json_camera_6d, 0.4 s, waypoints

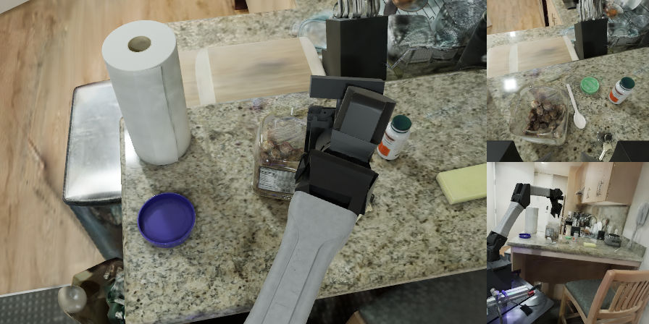R 134 -9 709, 8 -33 94, 100 7 -6, 33. Camera 817, 1 -56 -83
{"arm": {"position": [0.134, -0.009, 0.709], "rotation": [0.044, -0.941, -0.335, 0.996, 0.069, -0.064], "gripper": 0.033}}

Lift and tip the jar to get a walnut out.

{"arm": {"position": [0.129, -0.001, 0.728], "rotation": [0.061, -0.952, -0.300, 0.996, 0.075, -0.038], "gripper": 0.032}}
